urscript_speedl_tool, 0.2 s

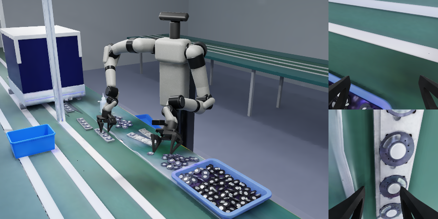R -368 802 1822, -15 99 -7, -82 -17 -55, 46. L -6 640 1240, -29 67 -68, -81 20 54, 89. Base. Camera 825, 0 34 94, 100 0 0

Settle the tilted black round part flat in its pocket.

speedl(in_tool([0.000, -0.004, -0.005, 0.00, 0.00, 0.00]), a=5) # right
rq_move(121) # right
speedl(in_tool([0.000, 0.000, 0.000, 0.00, 0.00, 0.00]), a=5) # left
rq_move(2) # left
set_base([0.000, 0.000, 0.00])
